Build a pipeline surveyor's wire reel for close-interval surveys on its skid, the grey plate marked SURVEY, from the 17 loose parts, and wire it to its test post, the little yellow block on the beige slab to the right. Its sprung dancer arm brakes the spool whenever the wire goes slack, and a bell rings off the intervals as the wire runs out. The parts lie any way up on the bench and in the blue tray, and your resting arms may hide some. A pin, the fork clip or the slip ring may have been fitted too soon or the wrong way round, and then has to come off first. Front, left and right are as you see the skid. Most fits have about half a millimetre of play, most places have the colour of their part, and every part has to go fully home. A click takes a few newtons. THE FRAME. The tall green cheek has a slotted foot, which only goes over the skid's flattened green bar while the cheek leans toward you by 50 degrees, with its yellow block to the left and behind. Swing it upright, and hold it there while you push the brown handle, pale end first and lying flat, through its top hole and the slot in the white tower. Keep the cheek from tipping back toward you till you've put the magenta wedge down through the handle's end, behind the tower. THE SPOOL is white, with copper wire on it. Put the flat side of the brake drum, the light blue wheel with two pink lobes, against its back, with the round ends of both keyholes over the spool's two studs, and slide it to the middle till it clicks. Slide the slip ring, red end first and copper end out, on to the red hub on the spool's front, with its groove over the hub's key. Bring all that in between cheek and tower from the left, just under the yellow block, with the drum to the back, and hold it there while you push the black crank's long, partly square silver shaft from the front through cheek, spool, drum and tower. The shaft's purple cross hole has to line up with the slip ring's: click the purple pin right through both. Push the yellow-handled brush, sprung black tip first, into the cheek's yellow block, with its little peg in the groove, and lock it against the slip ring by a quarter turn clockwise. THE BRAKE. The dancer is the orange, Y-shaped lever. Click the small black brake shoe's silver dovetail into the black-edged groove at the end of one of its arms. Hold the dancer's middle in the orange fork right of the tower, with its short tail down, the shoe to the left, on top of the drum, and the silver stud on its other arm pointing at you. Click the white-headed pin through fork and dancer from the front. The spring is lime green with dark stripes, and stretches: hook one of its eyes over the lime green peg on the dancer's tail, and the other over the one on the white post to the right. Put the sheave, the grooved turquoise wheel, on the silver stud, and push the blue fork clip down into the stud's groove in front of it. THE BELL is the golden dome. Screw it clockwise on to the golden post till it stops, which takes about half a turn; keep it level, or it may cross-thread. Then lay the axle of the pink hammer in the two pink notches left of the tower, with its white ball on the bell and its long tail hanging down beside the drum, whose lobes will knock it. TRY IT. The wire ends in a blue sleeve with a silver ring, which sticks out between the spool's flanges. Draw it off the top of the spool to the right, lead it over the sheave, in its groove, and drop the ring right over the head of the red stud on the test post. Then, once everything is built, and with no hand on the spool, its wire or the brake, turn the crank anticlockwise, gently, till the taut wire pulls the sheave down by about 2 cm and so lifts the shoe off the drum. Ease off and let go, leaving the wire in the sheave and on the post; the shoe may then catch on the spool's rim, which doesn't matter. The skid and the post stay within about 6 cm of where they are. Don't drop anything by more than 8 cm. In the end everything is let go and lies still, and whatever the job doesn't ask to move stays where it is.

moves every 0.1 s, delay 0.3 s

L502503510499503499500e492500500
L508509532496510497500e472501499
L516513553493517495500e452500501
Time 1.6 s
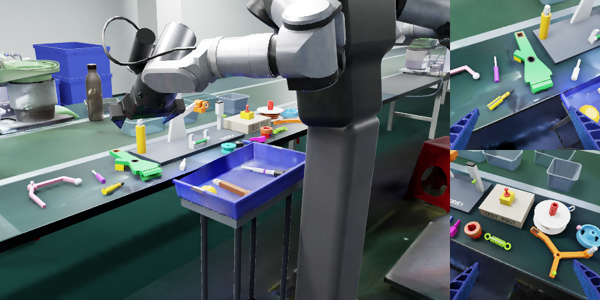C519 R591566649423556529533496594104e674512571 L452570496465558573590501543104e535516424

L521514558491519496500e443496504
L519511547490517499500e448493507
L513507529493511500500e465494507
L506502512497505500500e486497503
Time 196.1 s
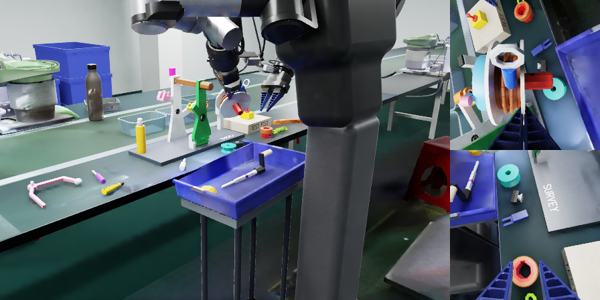C519 R539596628453571448435512575030e625526630 L507572580516577562542551425004e463499485

R512514504503499503500e508508491
R507508503e506505494
R503503502e503502497
hold
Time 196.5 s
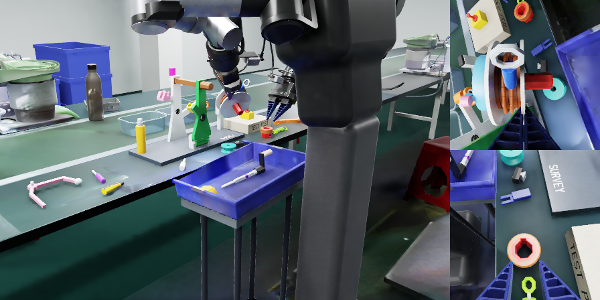C519 R546605630449570450431501572030e629532625 L507572580516577562542551425004e463499485

hold
hold
hold
R501501500501500500532
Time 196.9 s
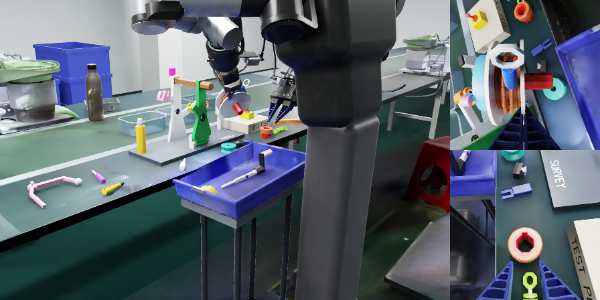C519 R547605631448570451431500573030e630533624 L507572580516577562542551425004e463499485

R500500500501500500532
R500500501500500500519
hold
hold
hold
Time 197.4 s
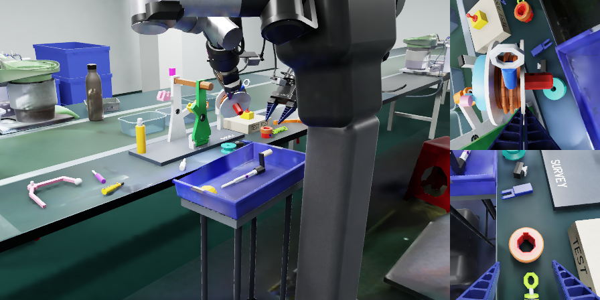C519 R547606630449570451431500573060e631533624 L507573580516577562542551425004e463499485

hold
R497503497
R494507494501499500500
R493509493
R494508493
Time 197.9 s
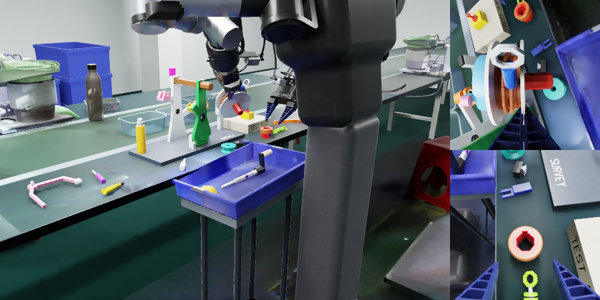C519 R547606631448570451431500573061e630533624 L507573580516577562542551425004e463499485

R494509494
R494510494e495500502
R494510494e495500502
R496510494
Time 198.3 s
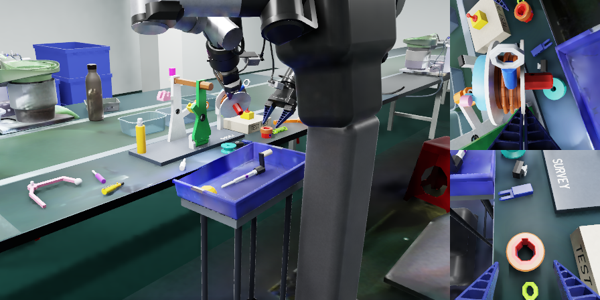C519 R544609628449571451430499572061e629535623 L507573580516577562542551425004e463499485

R494509494
R494509494
R497506497
R499503499500500499460
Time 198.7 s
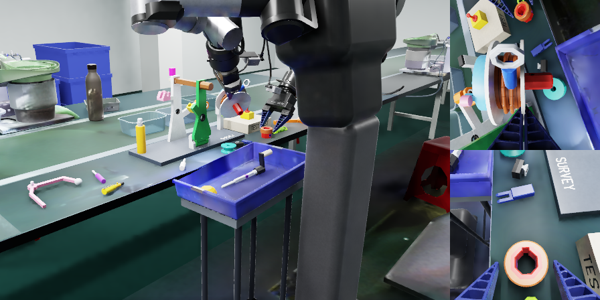C519 R542613625449571451430499572061e627536623 L507573580516577562542551425004e463499485

R500501500500500499460
R500500500500500500460
R501501499500500500460
R501501500500500500460
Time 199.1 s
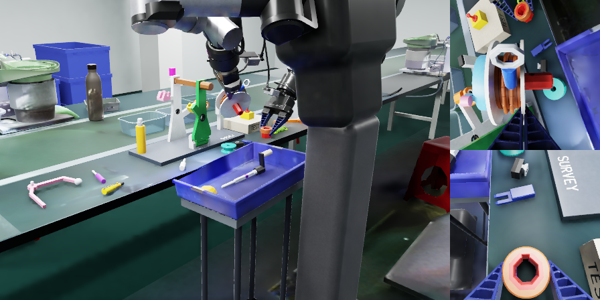C519 R541614625449571451430499572047e626537623 L507573580516577562542551425004e463499485

R500500500500500500460
R500494500
R500488500
R500485501
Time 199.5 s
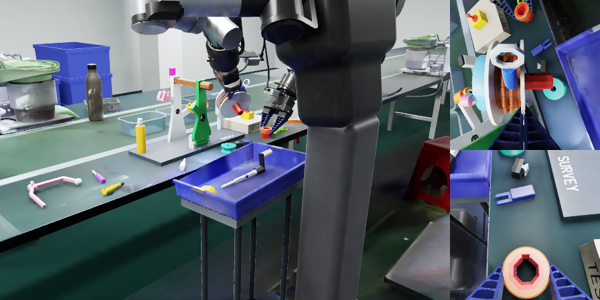C519 R541614624449571451430499572046e626537623 L507573580516577562542551425004e463499485

R500487500
R500487500
R501485500
R500484500
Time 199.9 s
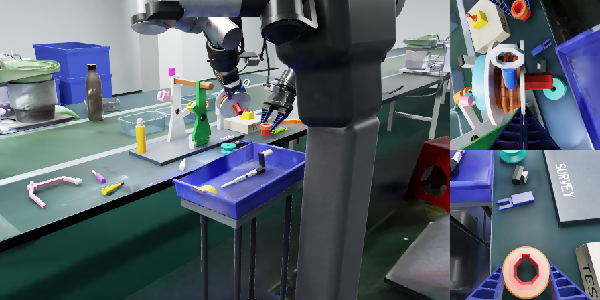C519 R540609624449571451430500572046e628534624 L507573580516577562542551425004e463499485

R500487500
R500493500
R501498500
hold
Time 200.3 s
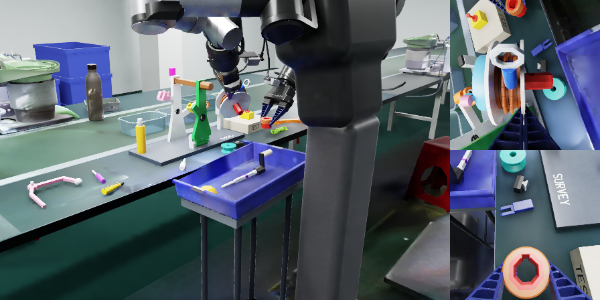C519 R540604624449571451430500572046e629532625 L507573580516577562542551425004e463499485

hold
hold
hold
hold
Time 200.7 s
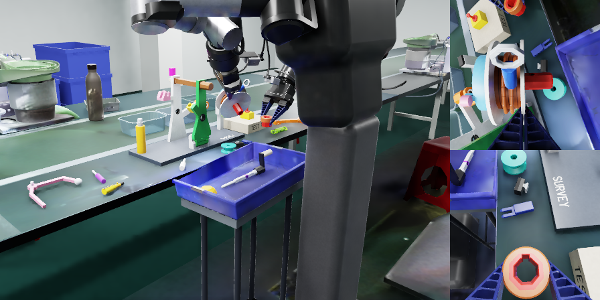C519 R541603624449571451430499572046e630532625 L507573580516577562542551425004e463499486

hold
L499500502500498499496e500502501
L496500508499493496496e500507506
L492499516497485492496e500513513
L490497523495478488496e501519520
L490496527494473484496e503525524
L492494528493468480496e506529525
L496493525492465476496e509532526
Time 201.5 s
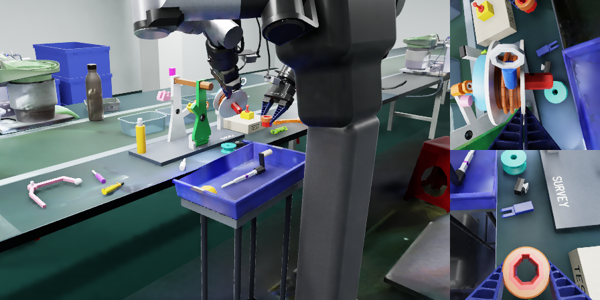C519 R541603624449571451430499572046e630532625 L505573585513579561562542433004e463504490

L502493520490465473496e512533525
L507494513487465470496e515533524
L513493508485466468496e517532522
L516493503485470469496e518530519
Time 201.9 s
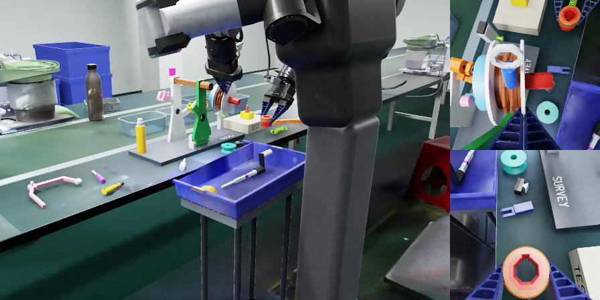C519 R541603624449571451430499572046e630532625 L504571594511582556593512464004e466515500

L517493498485475471496e518526515
L516494495486480475496e516521512
L513495496489486481496e513515510
L508496497493492489496e508509506
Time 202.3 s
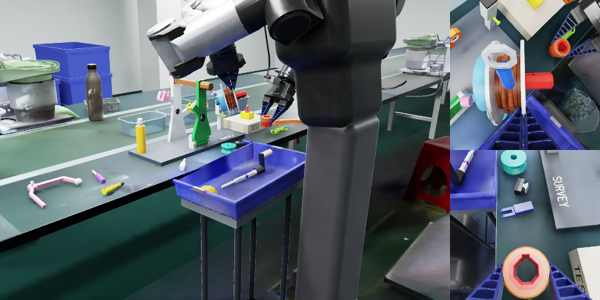C519 R541603624449571451430499572046e630532625 L512568596528585544591462517004e473528509

L502498499497497496496e503503503
hold
hold
hold
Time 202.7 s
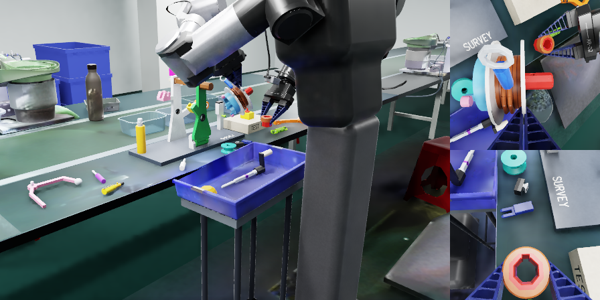C519 R541603624449571451430499572046e630531625 L515566595537584539579449533004e477533512

hold
R499491502502495501490e498494505
R497468505508484505490e496478515
R496443508516472509490e495459523
R501429506520465510490e496446525
R508429501519464509490e498443520
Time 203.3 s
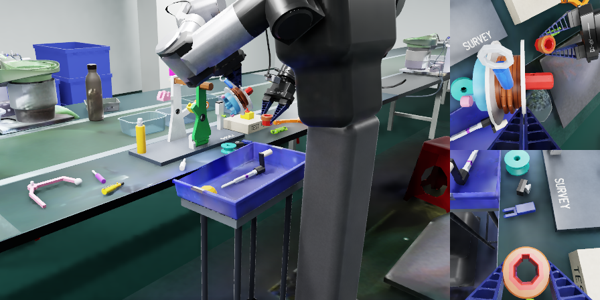C519 R541598625452572449423494564046e629526628 L515566595538584539579449533004e477533512

R512442499515470507490e500451512
R510465499510481504490e501468505
R505487500504492501490e500487502
R501498499
